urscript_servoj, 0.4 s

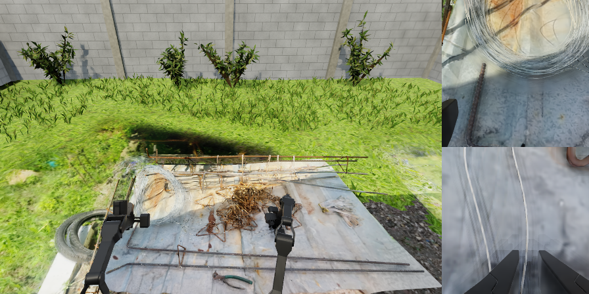R joints -19 142 125 -72 -22 -113, 478 -409 28, 14 35 -93, 99 4 16, 11. L joints 0 71 75 -43 1 1, 361 310 276, 77 -1 -64, -2 -100 0, 86. Camera -446 -78 1193, 84 -3 -54, -4 -100 0
servoj([-0.3328, 2.4806, 2.1822, -1.2592, -0.3823, -1.9727]) # right
rq_move(222) # right
servoj([0.0058, 1.2440, 1.3031, -0.7534, 0.0143, 0.0162]) # left
rq_move(0) # left

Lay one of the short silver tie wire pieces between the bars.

servoj([-0.3290, 2.4725, 2.1507, -1.2318, -0.3821, -1.9647]) # right
rq_move(220) # right
